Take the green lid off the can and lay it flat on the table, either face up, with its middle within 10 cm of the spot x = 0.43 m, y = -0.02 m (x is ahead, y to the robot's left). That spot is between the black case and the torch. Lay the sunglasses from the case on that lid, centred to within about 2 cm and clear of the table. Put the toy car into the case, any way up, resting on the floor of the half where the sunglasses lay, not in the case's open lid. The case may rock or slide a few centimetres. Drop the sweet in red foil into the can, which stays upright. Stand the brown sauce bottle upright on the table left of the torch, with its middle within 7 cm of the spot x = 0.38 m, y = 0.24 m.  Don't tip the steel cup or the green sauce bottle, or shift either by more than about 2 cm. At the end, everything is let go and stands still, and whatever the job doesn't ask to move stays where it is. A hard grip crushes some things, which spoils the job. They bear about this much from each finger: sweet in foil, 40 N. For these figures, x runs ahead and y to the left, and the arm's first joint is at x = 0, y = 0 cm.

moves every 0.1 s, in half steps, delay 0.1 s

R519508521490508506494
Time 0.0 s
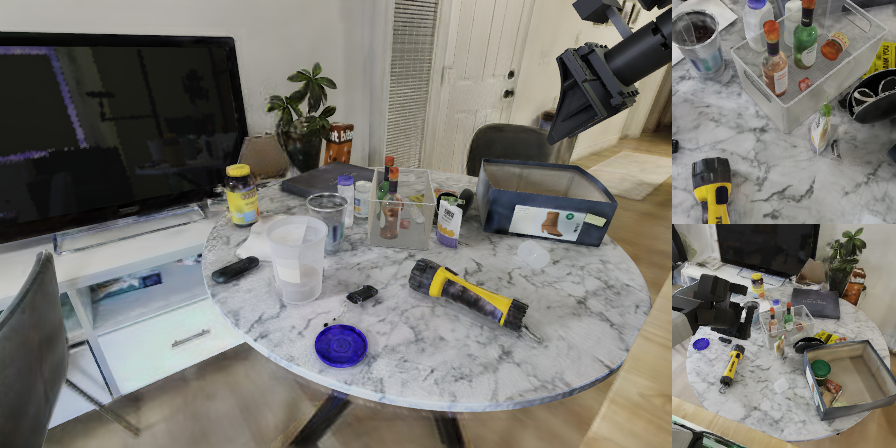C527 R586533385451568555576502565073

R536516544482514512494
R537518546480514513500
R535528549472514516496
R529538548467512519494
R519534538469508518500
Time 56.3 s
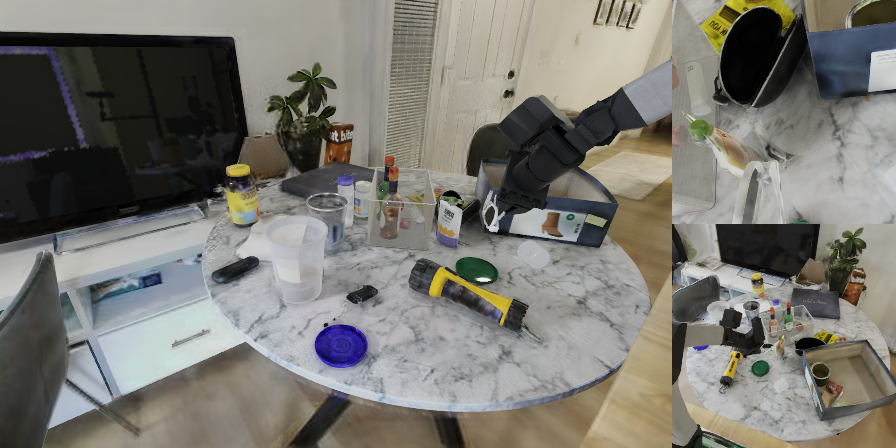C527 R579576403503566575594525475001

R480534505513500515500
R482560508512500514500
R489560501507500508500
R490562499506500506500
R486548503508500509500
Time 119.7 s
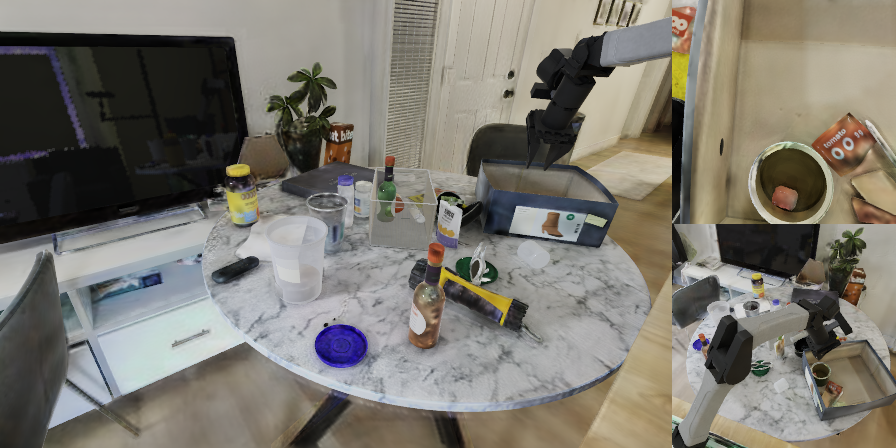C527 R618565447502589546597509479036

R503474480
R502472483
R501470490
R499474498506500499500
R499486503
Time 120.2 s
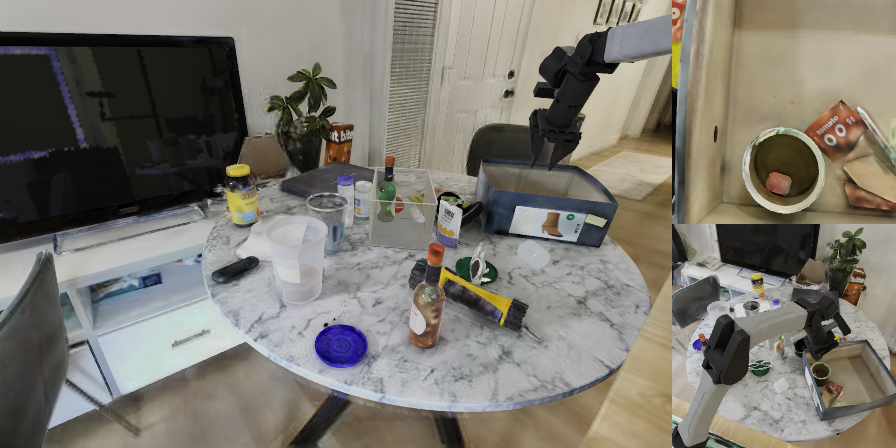C527 R618562444503589545597508478036

hold
R499508503
R499510503
R499508503
R499508503
R499508503
R499506503
R497506504
R498504505
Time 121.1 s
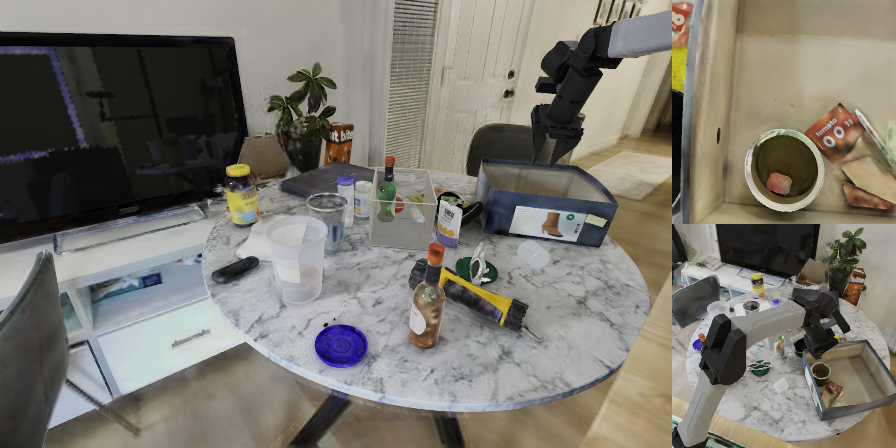C527 R618561444504589546597508478036

R498504505
R498504505
R498504505
R498504505
R498504505
R498504505
R500502504
R500504504
R500504504
R499504503
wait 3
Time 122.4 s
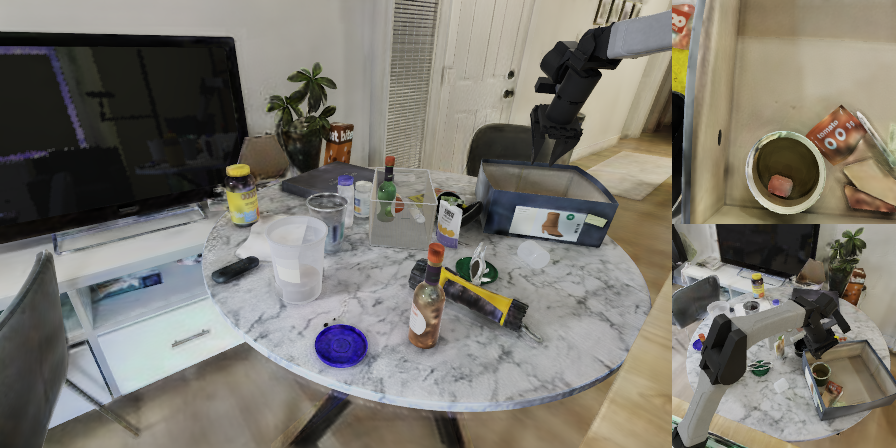C527 R618562444503589546597508478036

hold
hold
hold
hold
hold
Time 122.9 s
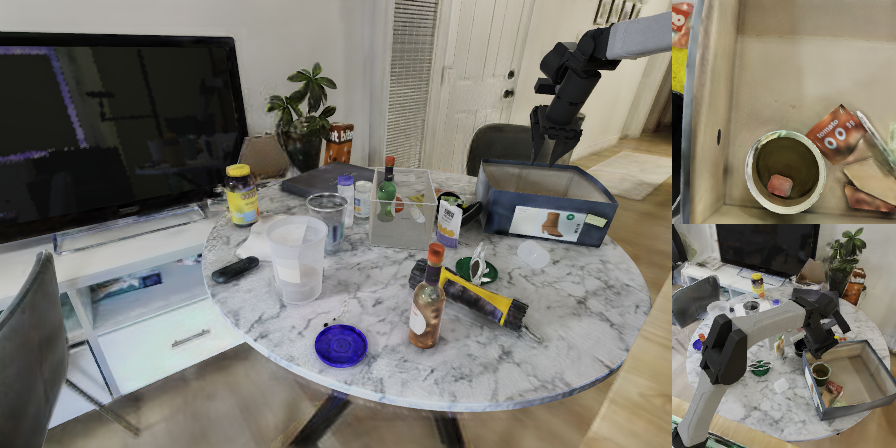C527 R618562444503589546597508478036

done
